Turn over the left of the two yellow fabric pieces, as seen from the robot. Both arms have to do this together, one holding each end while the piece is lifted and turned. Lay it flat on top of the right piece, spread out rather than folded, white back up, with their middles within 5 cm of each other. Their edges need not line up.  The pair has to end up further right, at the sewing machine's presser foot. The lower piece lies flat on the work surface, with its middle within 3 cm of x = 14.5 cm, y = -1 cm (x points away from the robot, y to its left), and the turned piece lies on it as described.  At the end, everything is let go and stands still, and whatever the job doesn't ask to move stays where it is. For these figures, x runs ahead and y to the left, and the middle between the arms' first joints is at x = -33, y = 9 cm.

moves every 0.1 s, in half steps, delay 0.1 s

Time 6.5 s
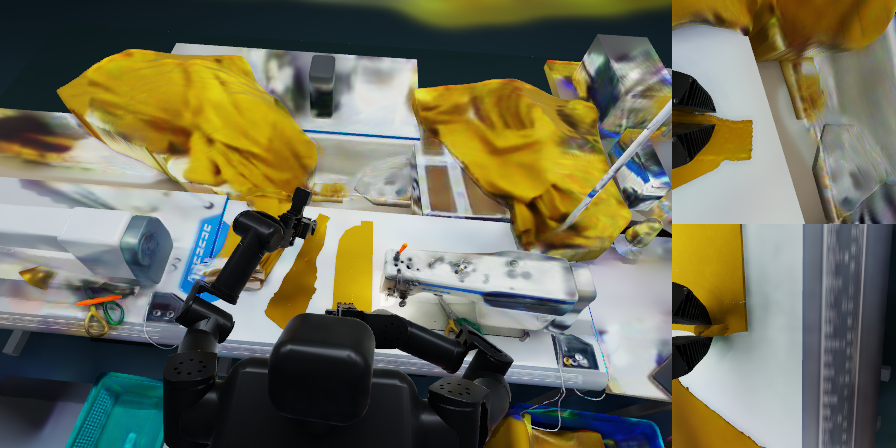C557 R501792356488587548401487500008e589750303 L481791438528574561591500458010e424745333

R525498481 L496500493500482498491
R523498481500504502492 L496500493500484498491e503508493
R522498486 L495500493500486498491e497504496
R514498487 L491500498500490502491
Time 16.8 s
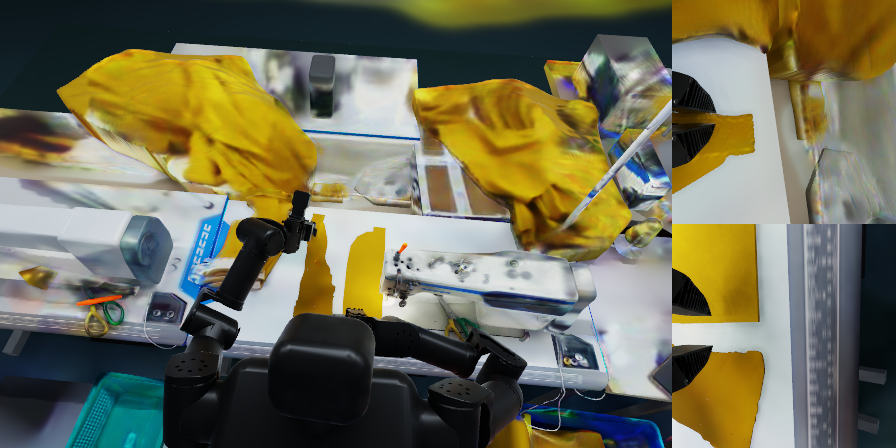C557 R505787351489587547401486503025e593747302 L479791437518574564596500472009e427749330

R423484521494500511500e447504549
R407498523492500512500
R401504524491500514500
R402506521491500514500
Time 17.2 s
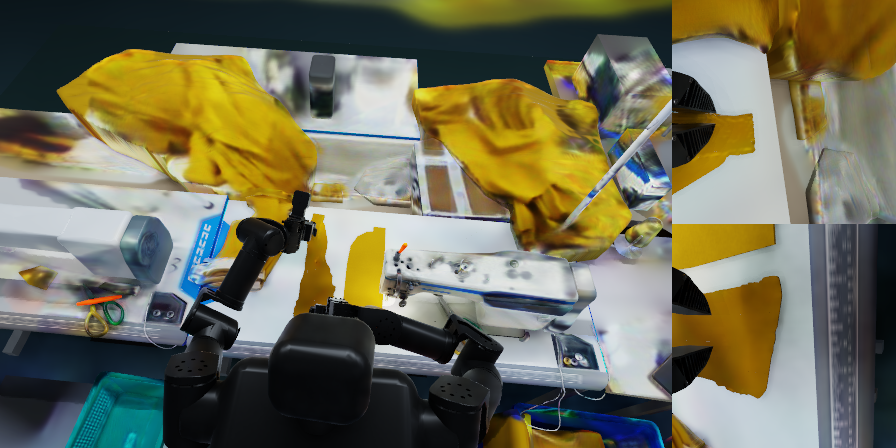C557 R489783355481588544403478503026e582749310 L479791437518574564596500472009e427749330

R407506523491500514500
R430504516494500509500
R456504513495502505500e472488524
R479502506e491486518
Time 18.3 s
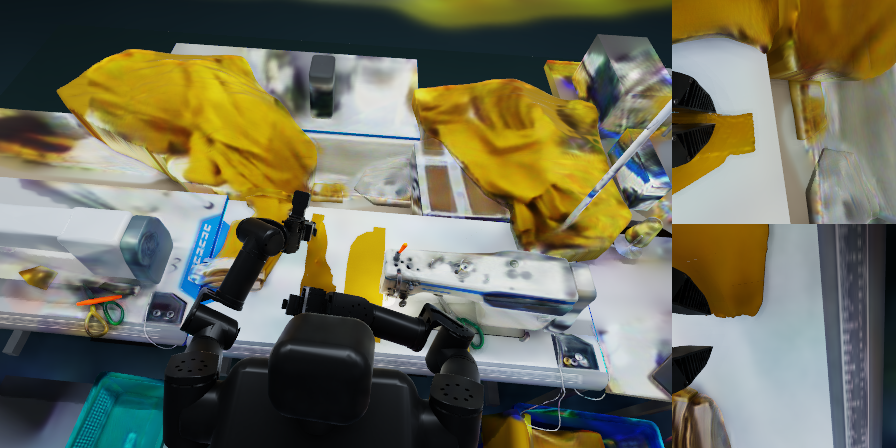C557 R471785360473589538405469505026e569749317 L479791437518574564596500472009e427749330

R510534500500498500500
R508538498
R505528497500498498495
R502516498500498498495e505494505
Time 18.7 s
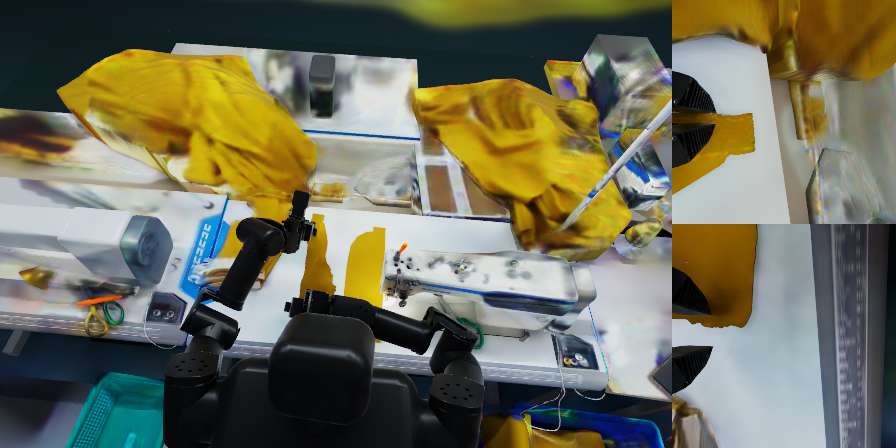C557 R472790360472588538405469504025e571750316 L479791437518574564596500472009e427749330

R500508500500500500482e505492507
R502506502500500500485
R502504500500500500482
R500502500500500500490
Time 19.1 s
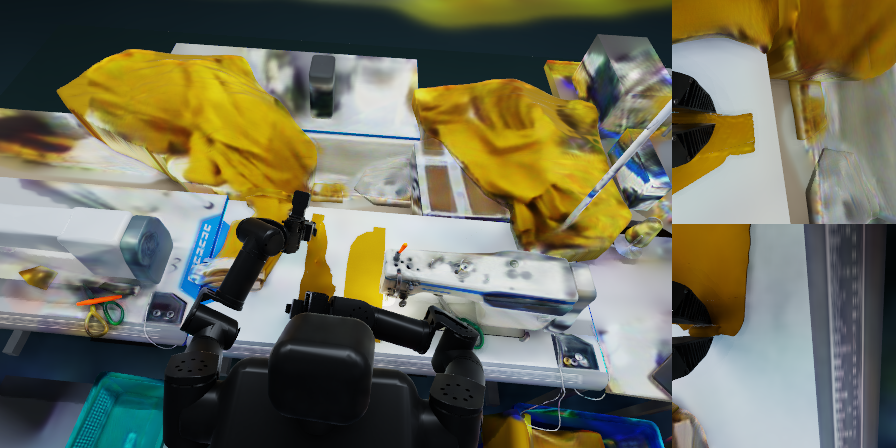C557 R472792360472588538405469503009e572749316 L479791437518574564596500472009e427749330

R500502500500500500492
R500502500500500500492
R500502500500500500492
hold
R502496500500500500508 L502496500500500500508
R502492500 L504490499
R506480499500502502500 L508480500500498500500
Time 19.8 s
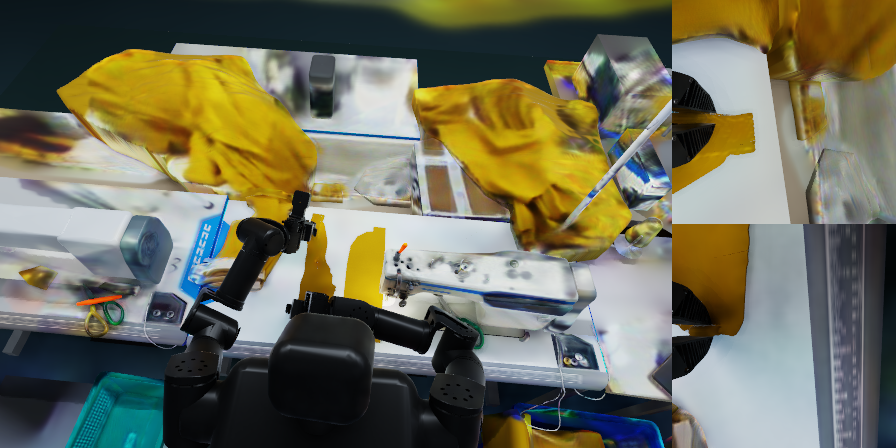C557 R473792359472589537405469503009e573749316 L479791437518574564596500473009e427749331

R506468501501502506500 L510470500
R510454500502502508500 L518456500500500502500e504480518
R512446498502502508500 L518448500501498504500e505476524
R514436497502502510500 L521440502503498505500
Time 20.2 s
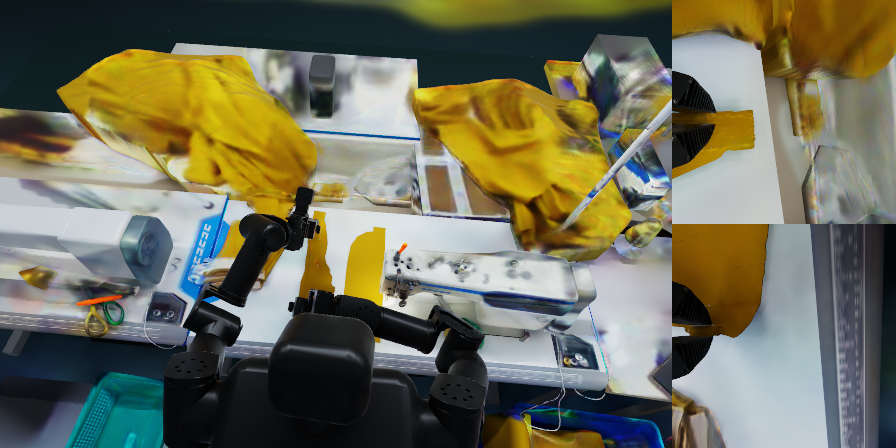C557 R474786359470587538406466504009e575748316 L482785436517575564597501474009e429747333

R516430497502502512500 L526438499501498506500
R520426498503502514500 L535430499501498504500
R522426496501502516500 L536430499503496504500e525468526
R529430494502504520500 L542436498503496505500e527466525
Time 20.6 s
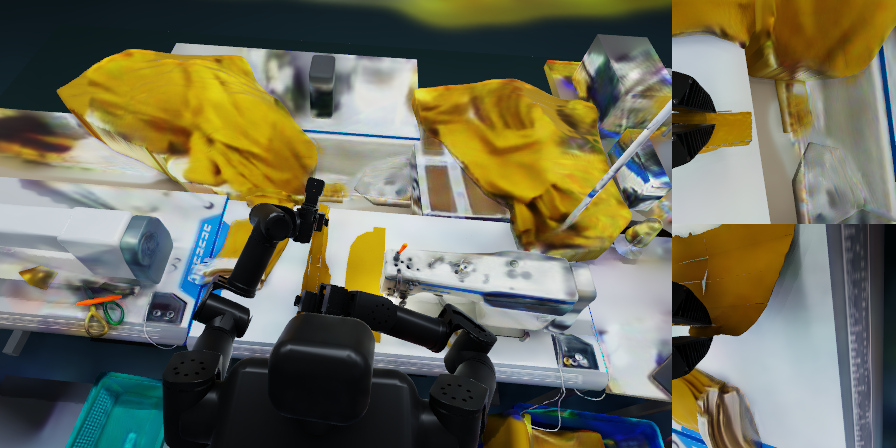C557 R478773358463584539409458506009e581746315 L488773435512575565597505476009e436743337

R533434493503504524500 L546442497502496510500
R537448491503504524500 L558450493502496508500
R535458491502504522500 L556458493502496508500
R527474491501504516500 L538476497501496506500e519472515
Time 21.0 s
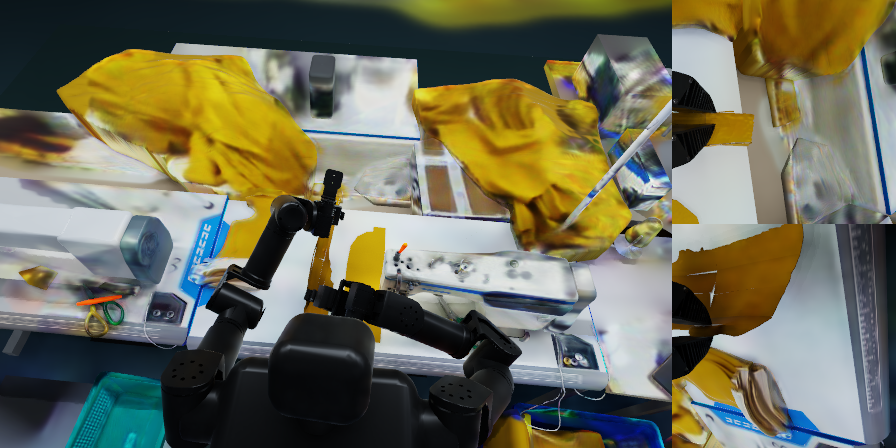C557 R485761357452577542417444507009e591744309 L497762433506575566597511479009e444737340

R517484495500502512500 L526484499
R507492495499500506500 L506494501
R501498496 L502496502
R497498496
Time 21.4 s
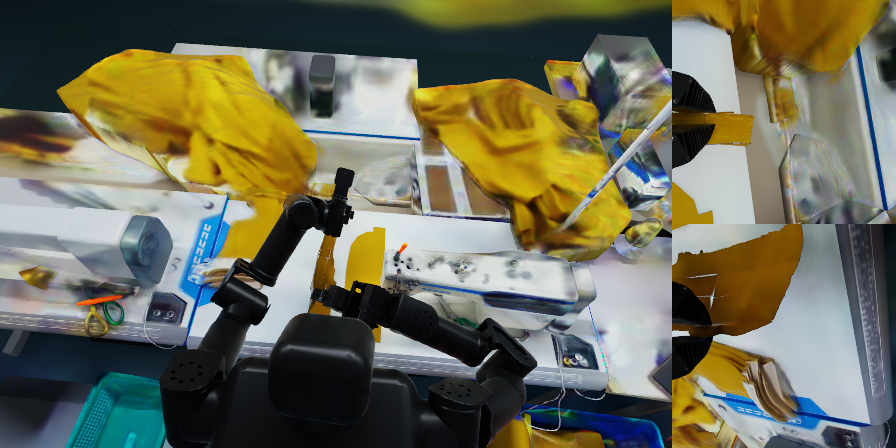C557 R488759357447573543421439509009e597743304 L502760433503575566597513480009e447734342

R499498496
R499498496
R499498496
hold
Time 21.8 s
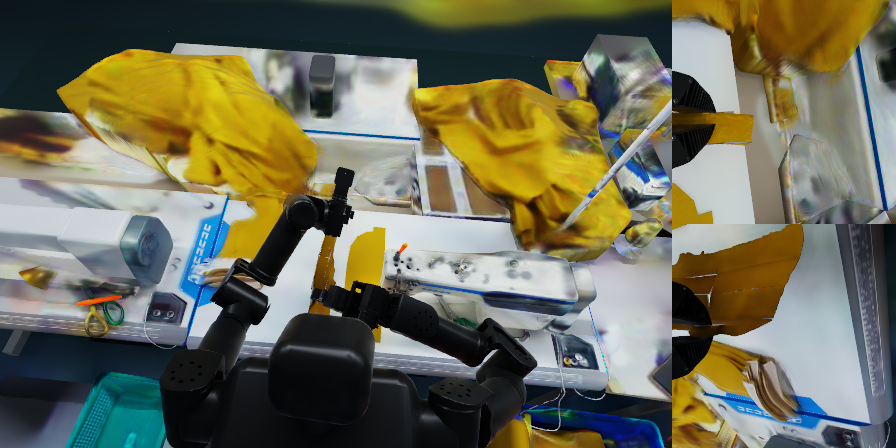C557 R488758357447573543422439508009e597743304 L502760433503575566597513480009e447734342

hold
hold
hold
hold
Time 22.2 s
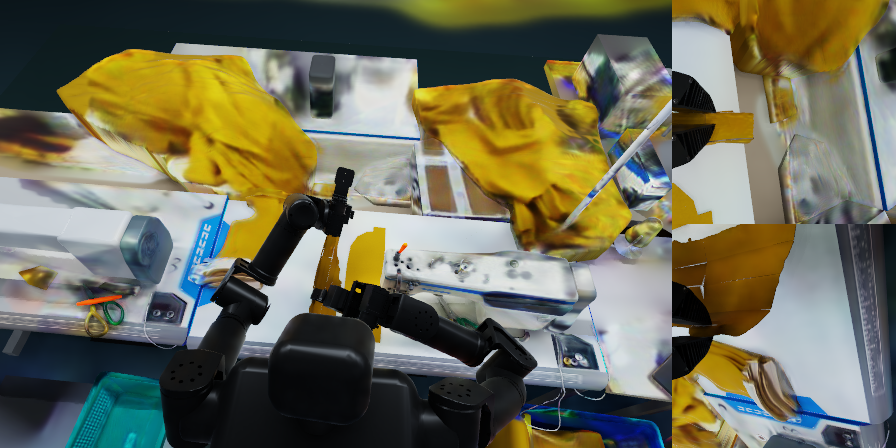C557 R488758357447573543422439508009e597743304 L502760433503575566597513480009e447734342

hold
hold
hold
hold
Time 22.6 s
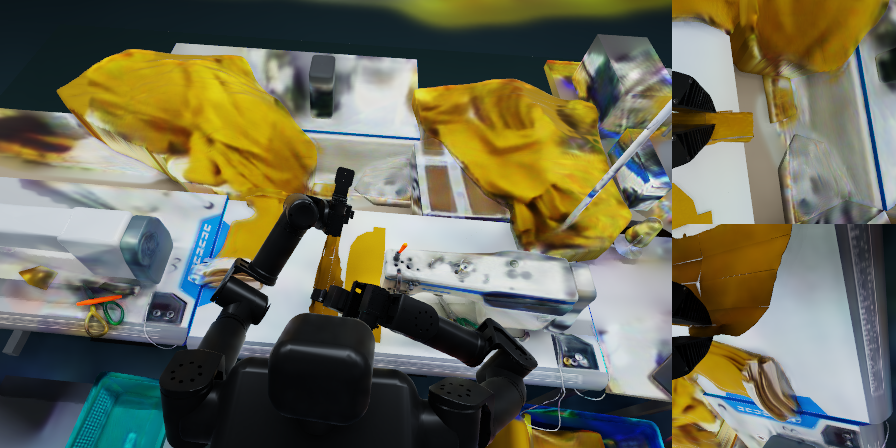C557 R488758357447573543422439508009e597743304 L502760433503575566597513480009e447734342

hold
hold
hold
hold
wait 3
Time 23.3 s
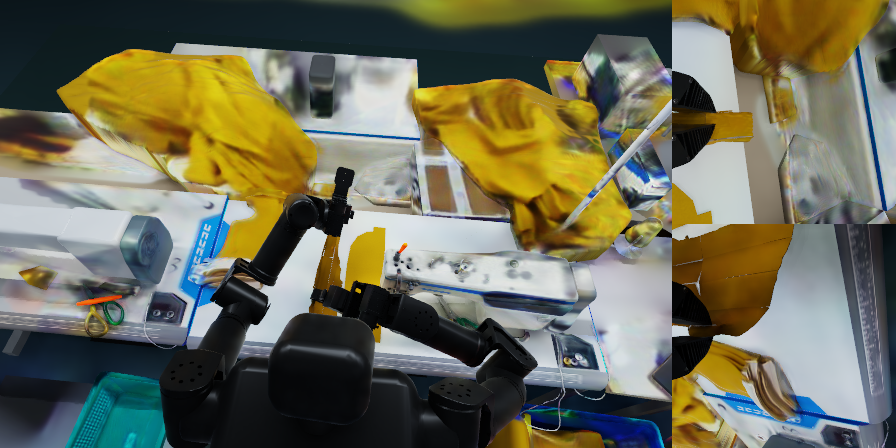C557 R488758357447573543422439508009e597743304 L502760433503575567597513480009e447734342

hold
hold
hold
hold
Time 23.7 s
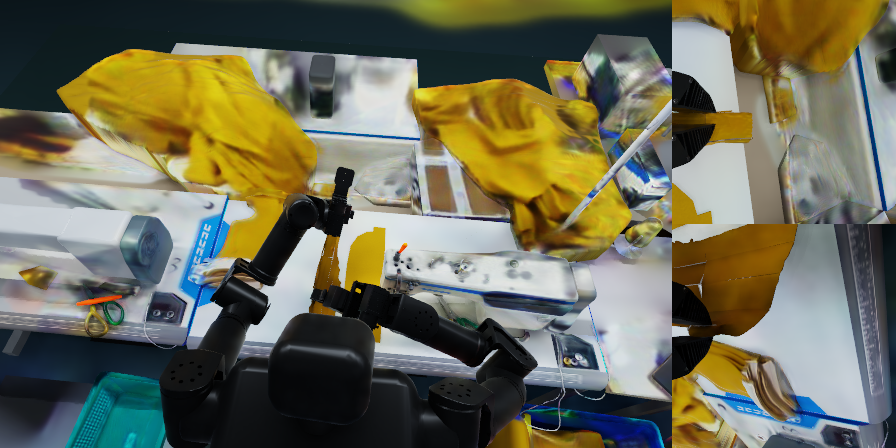C557 R488758357447573543422439508009e597743304 L502760433503575567597513480009e447734342

hold
hold
hold
hold
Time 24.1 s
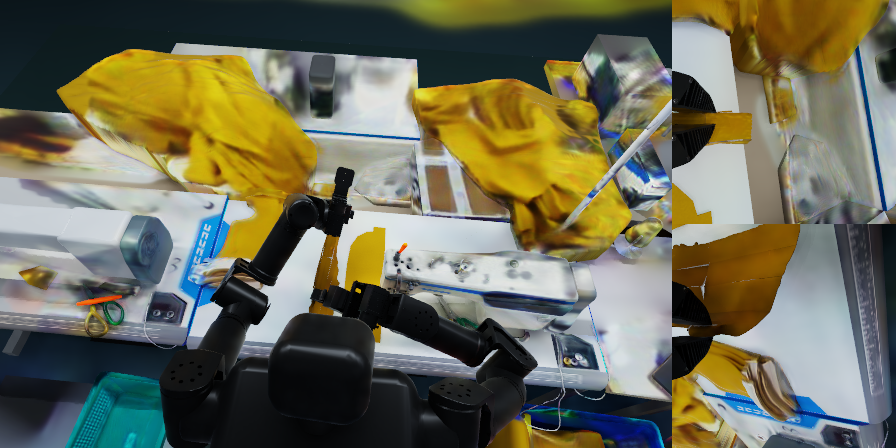C557 R488758357447573543422439508009e597743304 L502760433503575567597513480009e447734342

hold
hold
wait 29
R498500500501500506500 L500502500501500504500
R498500500502500510500 L500502500502500508500
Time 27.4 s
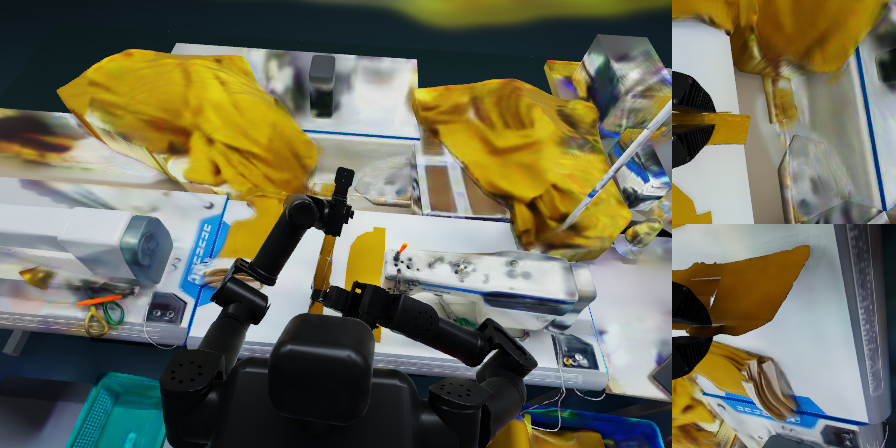C557 R488758357446573543422438508009e598743303 L502760433503575567597514481009e447733342

R502502502502500518500 L502502502500500512500
R502500502503500524500 L504502501501500516500e497470515
R504504499501502524500 L502502502502500518500e499470515
R504502499503502526500 L497502505504500520500
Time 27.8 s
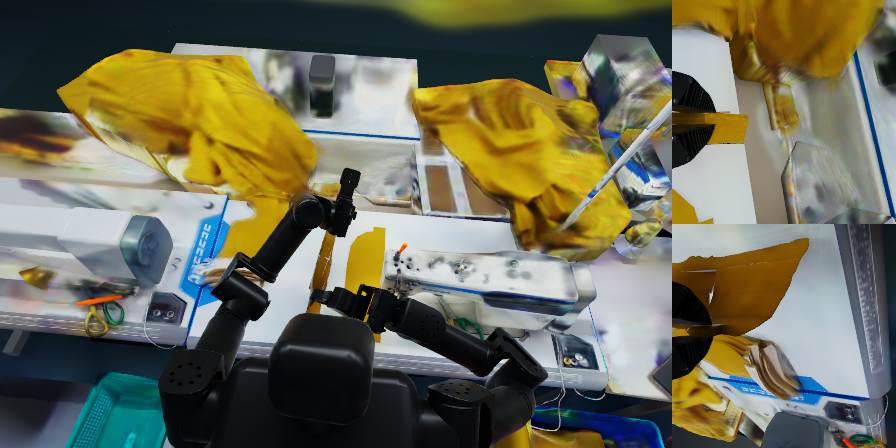C557 R487758357437564544432427507009e602742297 L502760433497574567596522481009e447730344

R504502499502500520500 L501502504503500514500
R504504499500500512500 L504500501502502510500
Le493482507
Le491486508
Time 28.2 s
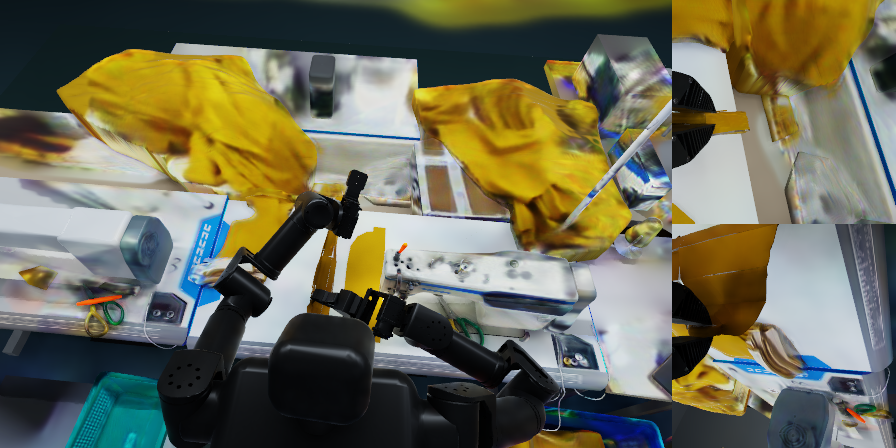C557 R488758357429555545441419506009e605742290 L502761434491573568594530481009e448727345

L495500503
hold
hold
hold
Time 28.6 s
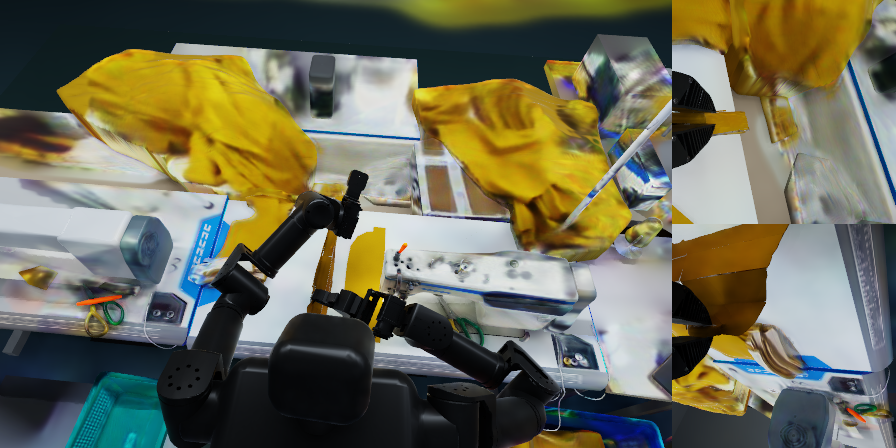C557 R488758357429555545441419507009e606742290 L502760434490572568593531481009e447726346

hold
hold
hold
hold
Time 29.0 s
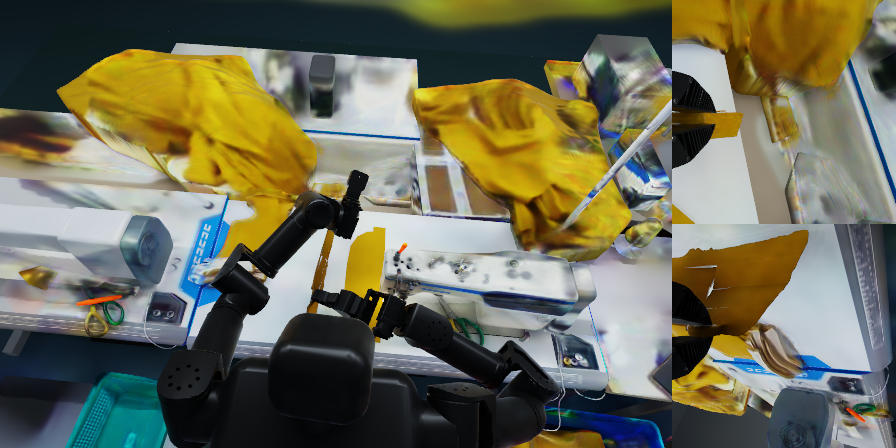C557 R488758357429555544442419506009e606742290 L502761434490572568593531481009e447726346

hold
hold
hold
hold
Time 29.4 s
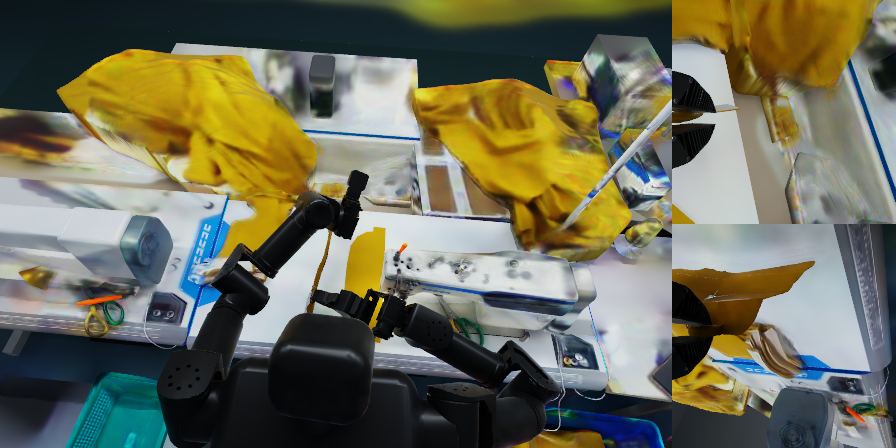C557 R488758356429555544442419506009e606742290 L502761434490572568593531481009e447726346

hold
hold
hold
hold
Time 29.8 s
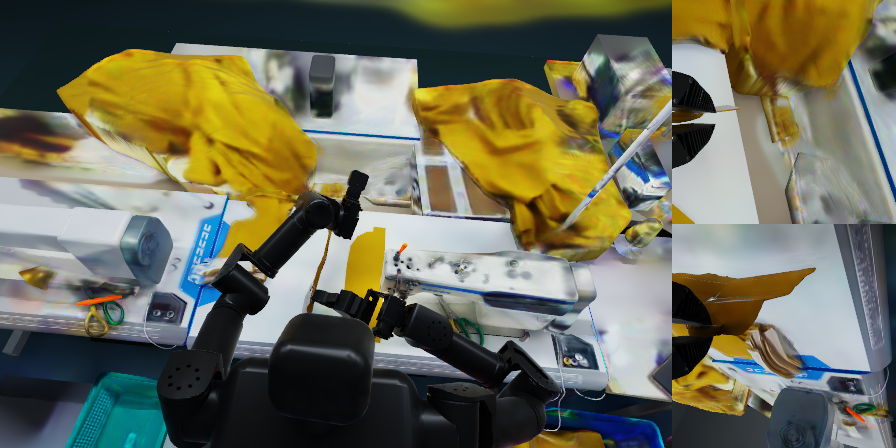C557 R488758357429555544442419506009e606742290 L502761434490572568593531481009e447726346

hold
hold
hold
hold
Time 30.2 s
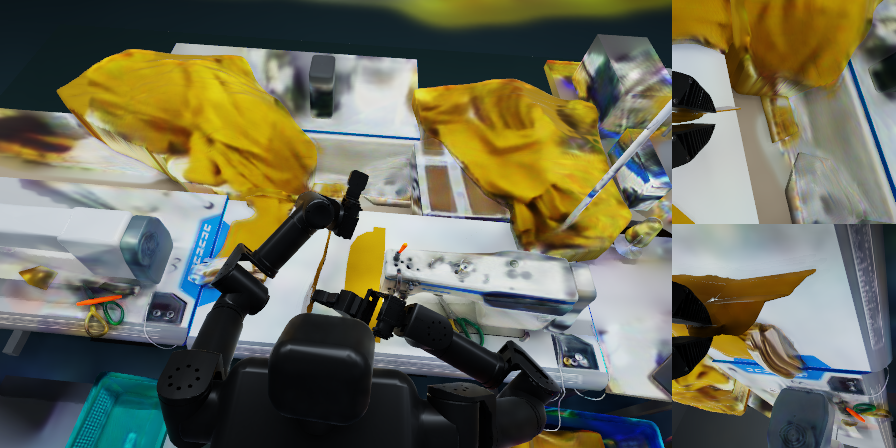C557 R488758357429555544442419506009e606742290 L502761434490572568593531481009e447726346

hold
hold
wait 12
R510508498 L510506498500500498500
R520514498 L520514496499500496500
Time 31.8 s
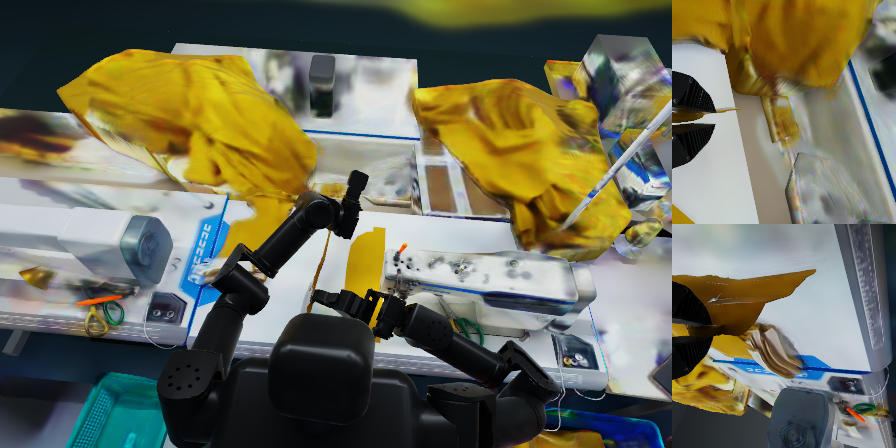C557 R488759357429555545442419506009e606741289 L502761434490572568593531481009e447726345

R538530495499500496500 L540528494498500490500
R550542494 L553542491498500488500e512502498
R558550493499500494500 L559548488497500484500e508502498
R560550492498500492500 L553546491499500484500
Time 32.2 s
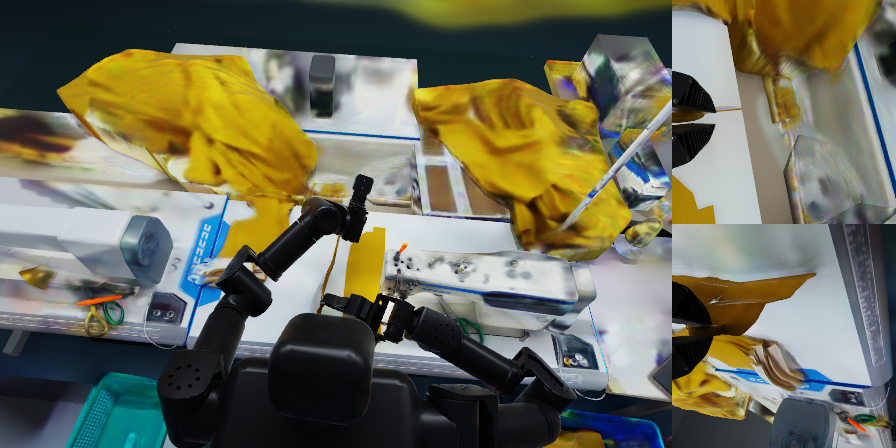C557 R494763356430555545441420506009e611737285 L509765433495574567595524481009e449726345

R558548493498500490500 L550544494498500478500
R556546493498500488500 L551548492497500474500
R554546493498500490500 L547548491497500474500
R551544492498500490500 L545548489495500474500e492518491
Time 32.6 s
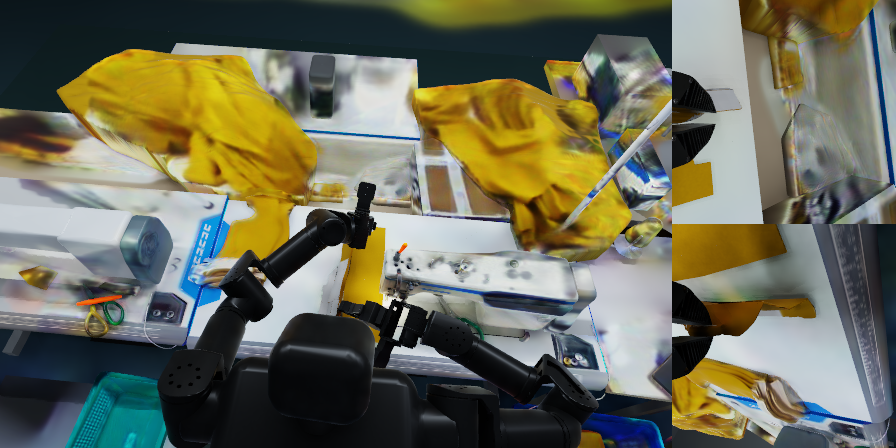C557 R507774355434560544435424507009e617729279 L521775432509574567598506481009e450730343

R551544492498500490500 L543546489495500474500e493514493
R550540494498500490500e510482480 L534542495498500480500
R547538493498500490500e508484480 L529542494499500484500
R544532495498500492500 L527542493498500488500
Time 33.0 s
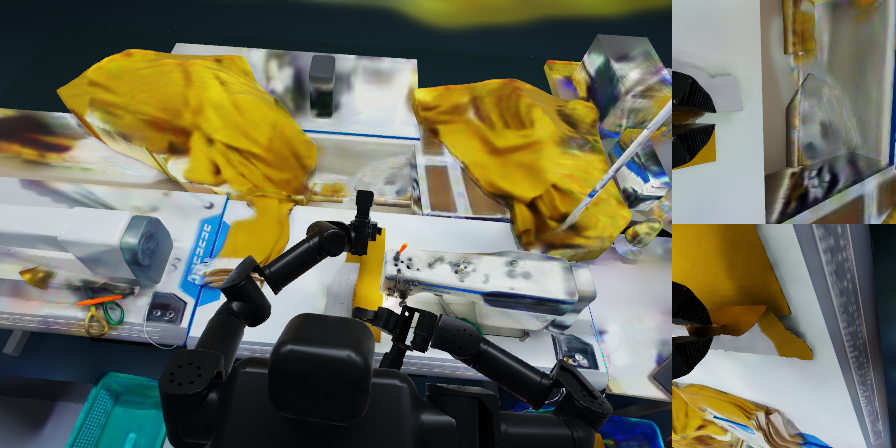C557 R516781354438565544431428507009e620724275 L529782431521573565598490481009e449733342

R534526495499500494500 L523534493496500493500
R526520497 L517526495499500494500
R514512497 L508510498502500498514
R507506496 L504504497500500500508
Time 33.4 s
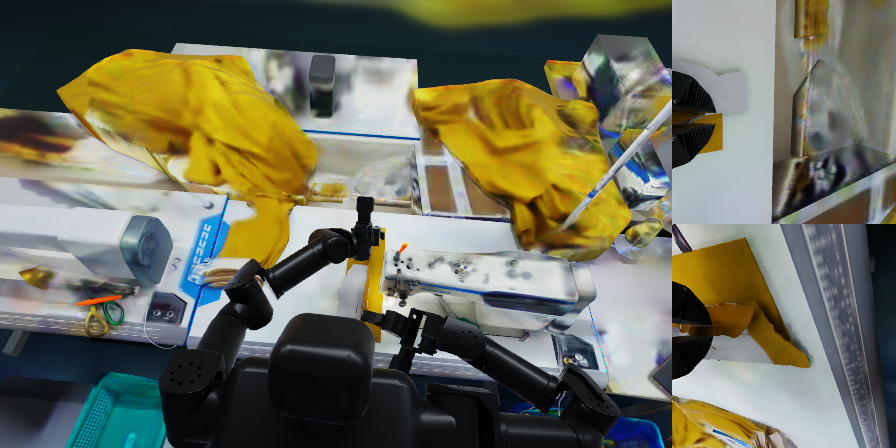C557 R524786353440567544428431507009e622721273 L533788431526572564597482481010e450735341

L496490493500500500512
L494478491500500500507
L489468486498502498505e468488513
L488464480e460486514
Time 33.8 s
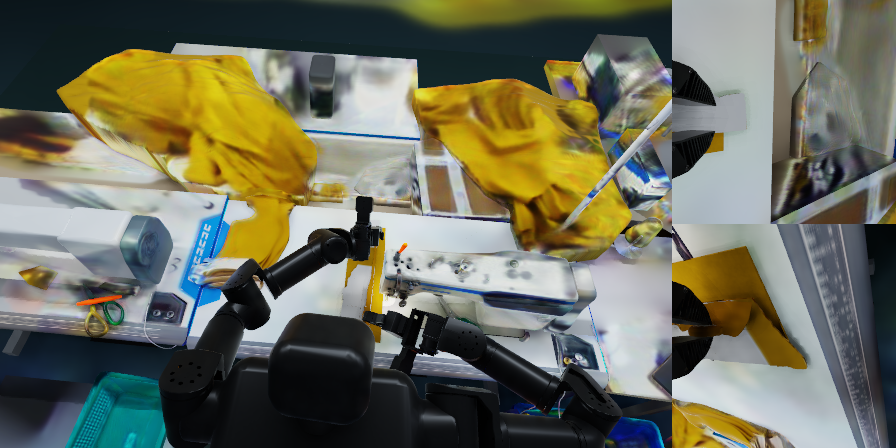C557 R524787353441567544428431507009e622720273 L532786429526572564597482481022e448735341

L480466473493504493500
L485478456483506487500
L479488447476508482500
L482492440473508477500
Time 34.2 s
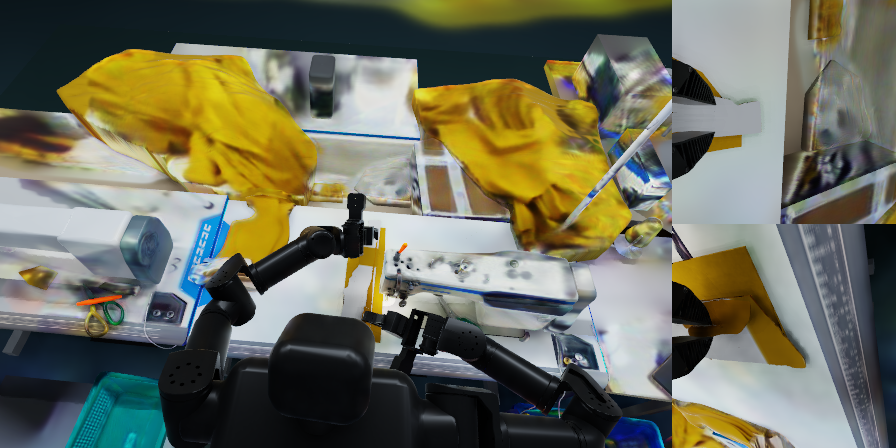C557 R524787353440567544428431507009e622720273 L529781422532576556595474480023e438734342

L478496439471508477500
L477500435471510477500
L472504430469510476495
L464510423466508474495
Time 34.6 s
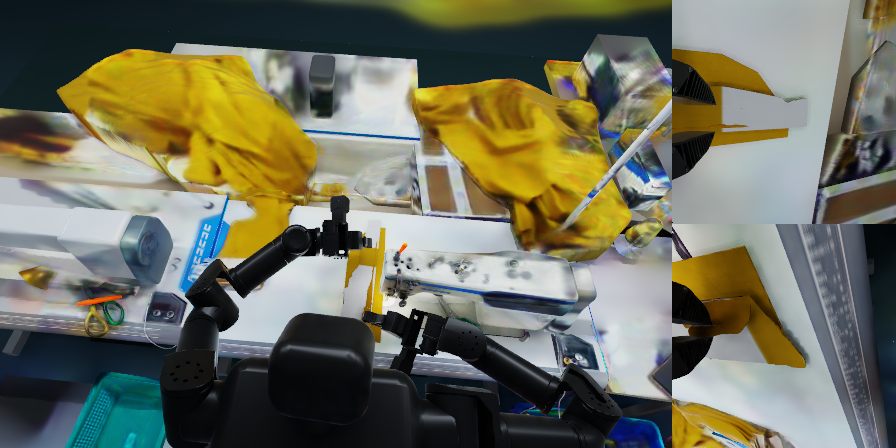C557 R524787353440567544428431507009e622720273 L524780409548579537587455482022e427738339

L462514420466508474495
L462518420468510474495
L471514438476508480495
L477512458484504489495
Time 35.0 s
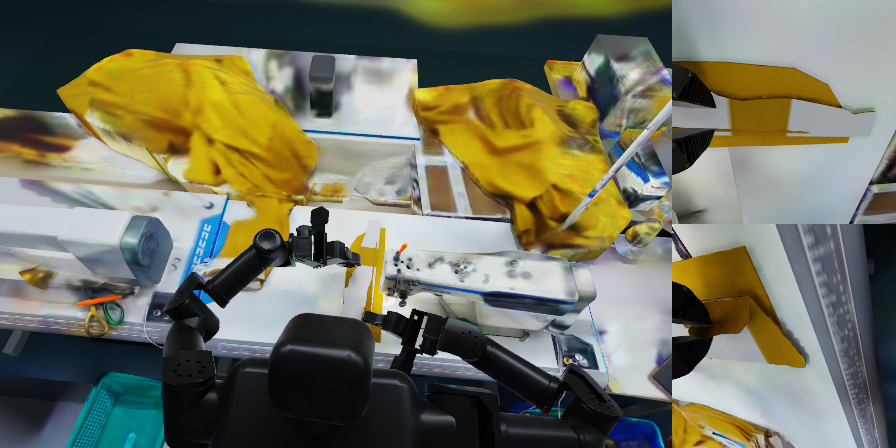C557 R524787353440567544428431507009e622720273 L517783394564575515577437489017e416742333

L493502477493502493495
L496502491498502498495
L501498496500502498495
L500498500500500500495
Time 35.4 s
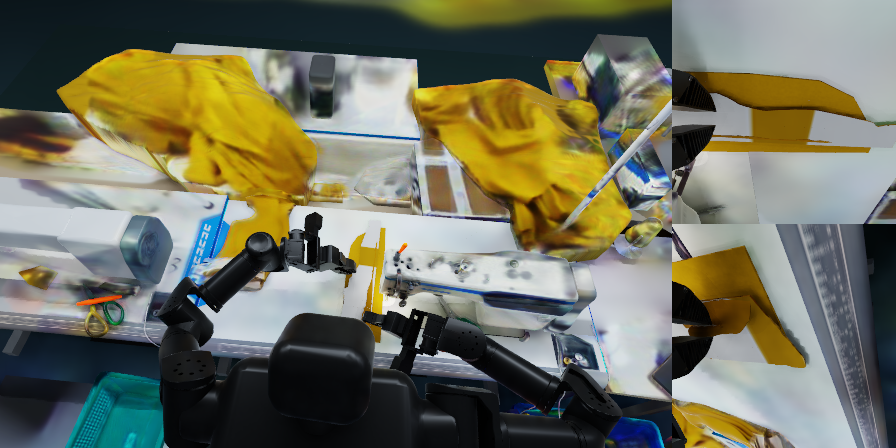C557 R524787353440567544428431507009e622720273 L515784390567573510574433492010e413743331

L500500500500500500495
L500498500500500500495
hold
hold
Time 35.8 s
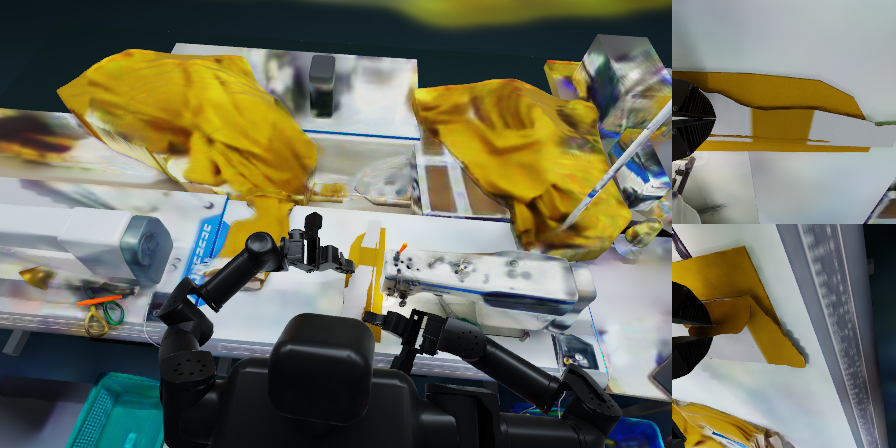C557 R524787353440567544428431507009e622720273 L515784390567573510574433492000e413743331

hold
R498500500 L504504491
R496500501 L509508484
R492500502 L515518471500504500500
R490500502 L518524460
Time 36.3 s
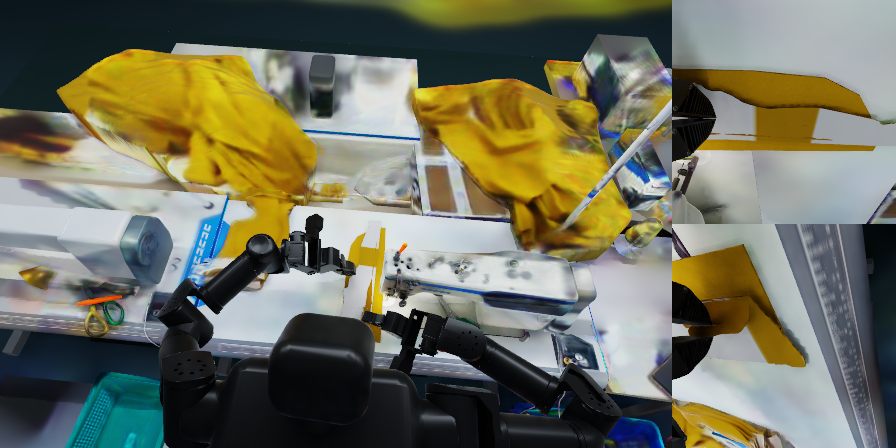C557 R524787353440567543428431508009e622721273 L516784388567573510574433491000e413744330

R490500502 L519528453498506500500
R491500504 L519528453498506500500
R495500503 L514526467
R496498503 L511528473
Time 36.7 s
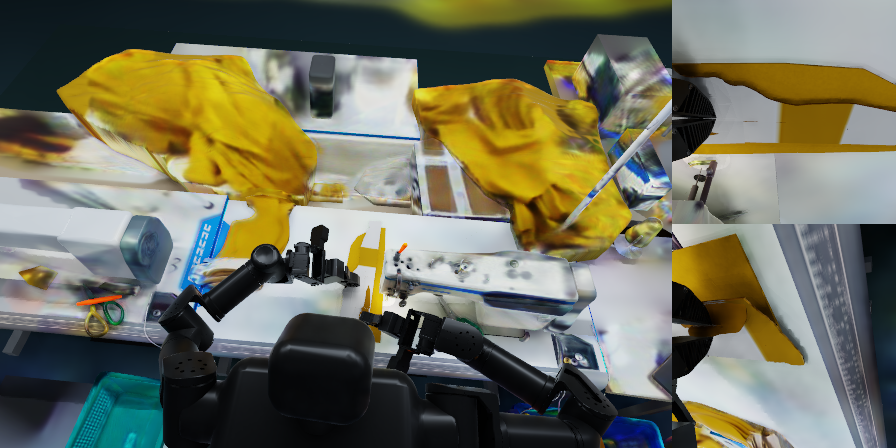C557 R522787353440567543428431508009e621722273 L520789380568573508574433489000e413747327

R503498504 L505522485
R505496503500502502500 L504518489
R517494503503504514500 L503512495
R529492500502504522500 L501510496
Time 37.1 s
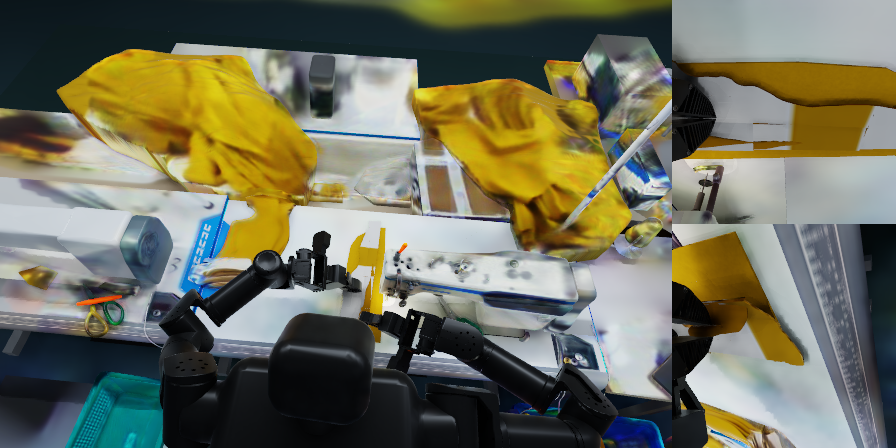C557 R522786352438565544430429507009e621721273 L521792378568573508573433489000e413749326

R541504500501504526500 L499508496
R541508502504502532500 L497508496
R541520502504502530500 L499508496
R539528502503502526500 L499508496
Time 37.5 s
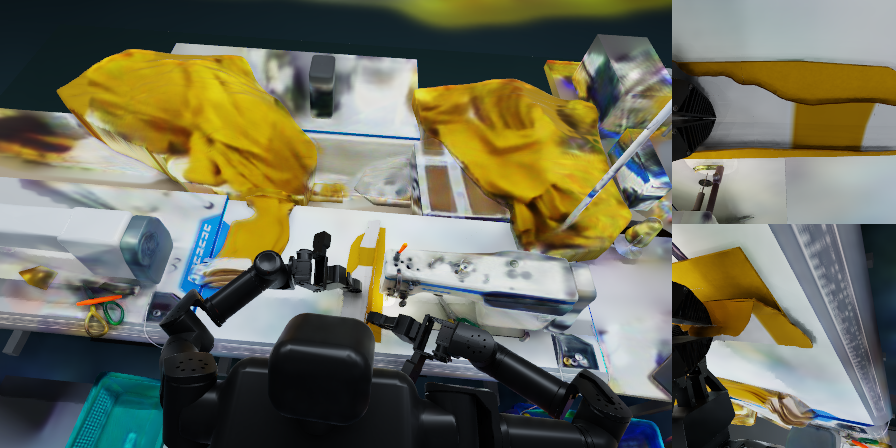C557 R527785352425549546448415506009e623715270 L521792378568573508573433489000e413749326

R529524502502502520500 L498506498
R523520504500504512500 L498506498
R513510506501502504514 L498504498
R507504505 L498504498
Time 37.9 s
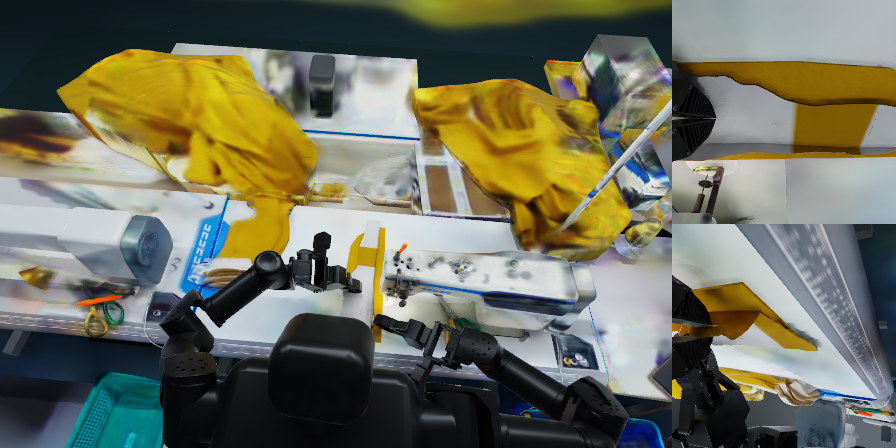C557 R531788351420538547460409505010e623716269 L521792378568573507573433489000e413749326

R509498502500500498506 L498504498
R512490500
R525476491
R535468483
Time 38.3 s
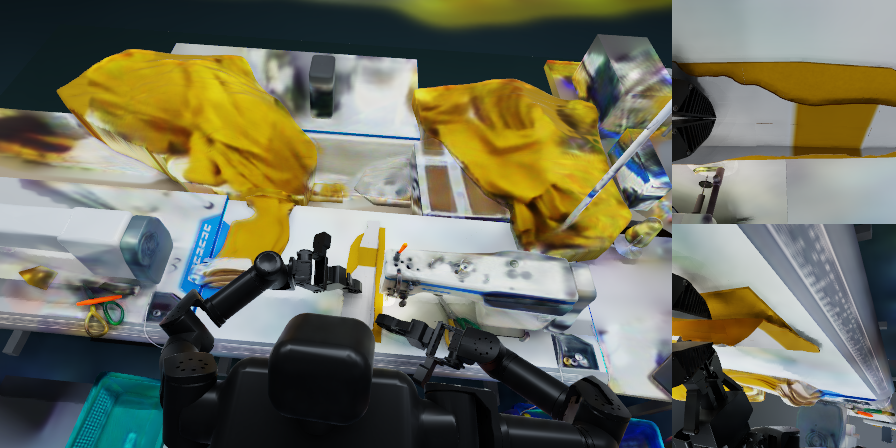C557 R534787351420538546460409506018e624714269 L521792377568573507573433489000e413749326

R533474483
R522482487
R511490494
R504498499
